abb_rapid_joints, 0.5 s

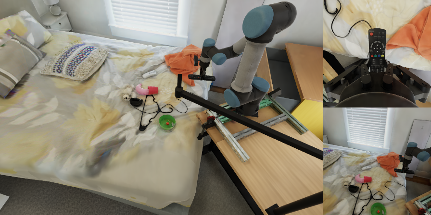R joints -236 -84 138 -145 -90 -63, 234 323 149, 1 1 -100, 99 13 1, 47. Camera -867 418 1056, 62 13 -77, 20 -98 0
MoveAbsJ [-235.7,-83.7,138.5,-145.3,-89.9,-63.2], vmax, fine, tool0;
g_MoveTo 47.1;

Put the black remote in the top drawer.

MoveAbsJ [-260.2,-87.0,140.0,-143.3,-89.8,-69.8], vmax, fine, tool0;
g_MoveTo 7.2;
